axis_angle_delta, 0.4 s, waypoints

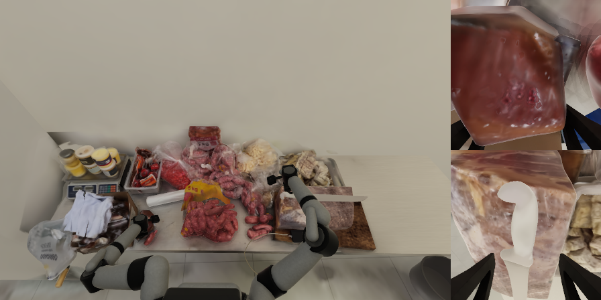R 527 -382 290, 0 -27 -96, 100 -3 1, 60. L 382 461 33, -8 24 -97, -86 -51 -5, 65. Camera -69 -68 1206, 69 3 -73, 2 -100 -2

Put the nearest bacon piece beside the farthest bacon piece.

right position: 0.0 0.0 0.0; gripper: 6.0
left position: 0.3 0.1 0.1; rotation: 0.20 -0.98 -0.05 0.5; gripper: 8.0
